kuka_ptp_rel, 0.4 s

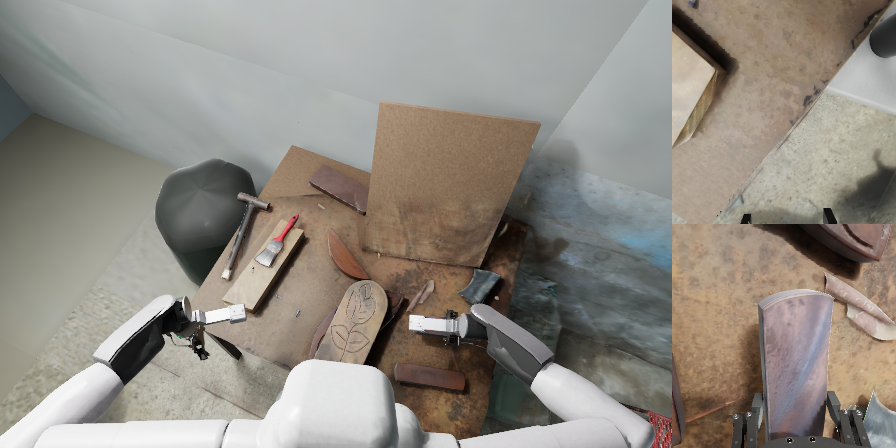R joints 62 77 -94 -114 4 39 41, 355 -316 71, 25 -1 -97, 97 -6 25, 60. L joints -95 94 123 -116 -10 39 -57, 258 398 97, 0 0 -100, -94 -34 0, 69. Camera 18 25 1260, 49 1 -87, 7 -100 2

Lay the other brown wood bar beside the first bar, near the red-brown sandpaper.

R: PTP_REL {A1 -2.45, A2 -2.03, A3 -1.00, A4 3.07, A5 0.59, A6 -1.35, A7 -3.77}
R: GRIP(40.2)
L: GRIP(70.2)
